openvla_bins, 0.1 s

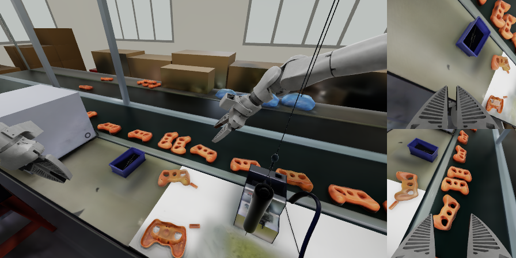R 107 19 745, -49 53 69, 18 -72 67, 81. L -453 170 549, 41 71 58, 90 -42 -12, 19. Base. Camera 579, 0 -84 -54

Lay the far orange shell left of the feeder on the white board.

126 139 138 118 138 139 174 128 128 128 128 128 128 44 128 128 128
